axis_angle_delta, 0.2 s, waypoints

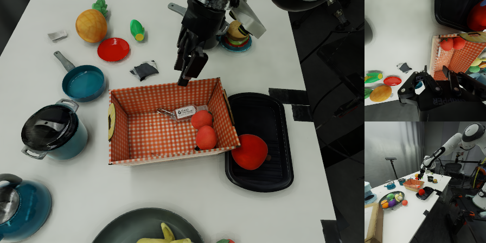R 673 -301 118, 38 12 -92, 27 93 23, 54. Camera 816 0 536, -20 -40 -89, -90 43 1

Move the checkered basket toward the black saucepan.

position: 1.4 0.0 -2.0; rotation: -0.50 0.08 -0.86 0.9; gripper: 5.5
